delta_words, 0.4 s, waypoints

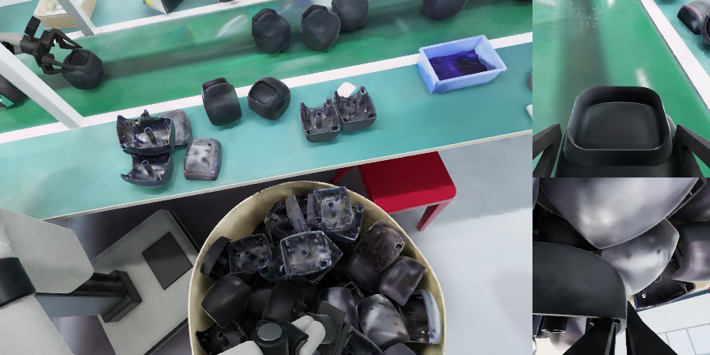R 123 799 -63, 66 75 -6, 33 -21 92, 7. L -693 651 730, 89 45 -6, -6 -1 -100, 90. Camera 752, -9 92 39, 100 10 0

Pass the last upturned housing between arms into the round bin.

R right 1 down 9 near 1 tipright 1 close 7 L right 2 tipaway 0 open 1
